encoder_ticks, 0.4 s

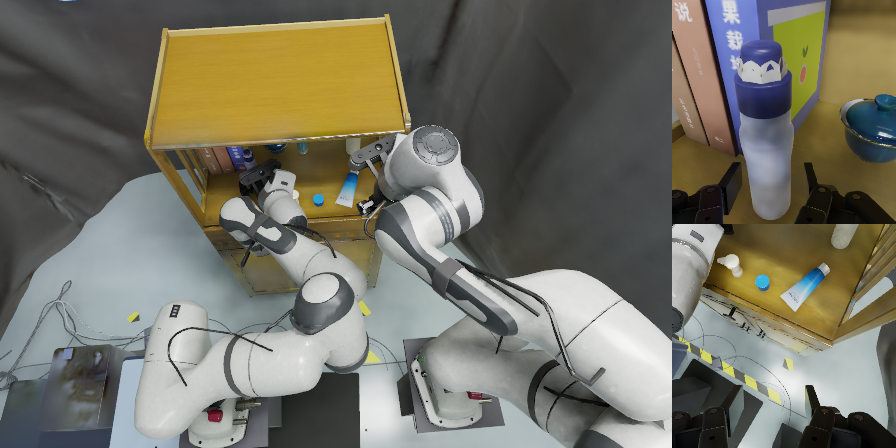R joints 28 -52 1 -156 1 122 2, 316 -133 272, 28 14 -95, 43 -90 -1, 55. L joints 84 -74 -115 -143 -17 197 -76, 605 203 33, 83 39 -40, 43 -90 1, 56. Camera -138 -15 1081, 46 -2 -89, -8 -100 -2
2362,1458,2059,274,2057,3432,2068,55,3005,1210,745,427,1860,4294,1185,56

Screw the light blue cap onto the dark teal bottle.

2362,1458,2059,274,2057,3432,2068,55,2953,1226,764,397,1854,4271,1189,56
